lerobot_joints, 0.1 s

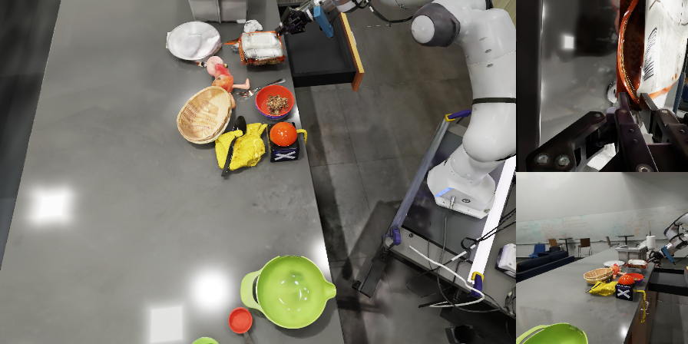R joints -28 51 3 -75 68 123 -25, 792 -197 90, 58 60 -54, 36 40 84, 13. Camera 281 767 1033, 24 -38 -89, -85 -53 0
{"j1.pos": -28.2, "j2.pos": 50.9, "j3.pos": 3.3, "j4.pos": -74.8, "j5.pos": 68.1, "j6.pos": 123.2, "j7.pos": -25.5, "grip.pos": 15}

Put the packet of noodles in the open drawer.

{"j1.pos": -31.0, "j2.pos": 42.1, "j3.pos": 3.0, "j4.pos": -87.7, "j5.pos": 72.4, "j6.pos": 126.4, "j7.pos": -28.2, "grip.pos": 1}
